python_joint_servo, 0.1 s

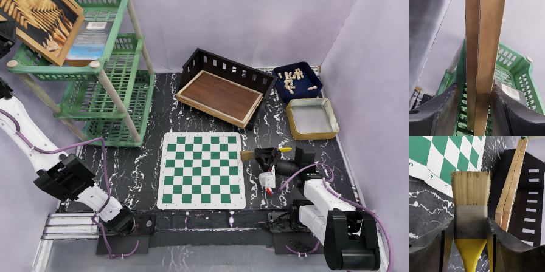R joints -1 55 9 4 -61 -107, 229 -178 85, 37 87 -33, 44 14 89, 37. L joints 45 99 124 -16 39 -36, 395 536 540, 98 11 14, 2 -86 50, 37. Camera -183 15 948, 50 1 -86, -1 -100 -2
right.servo_j([-0.018, 0.960, 0.152, 0.066, -1.073, -1.871])
right.gripper.move(0.037)
left.servo_j([0.779, 1.722, 2.165, -0.282, 0.677, -0.631])
left.gripper.move(0.037)

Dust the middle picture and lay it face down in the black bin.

right.gripper.move(0.000)
left.servo_j([0.763, 1.729, 2.179, -0.281, 0.665, -0.609])
left.gripper.move(0.030)
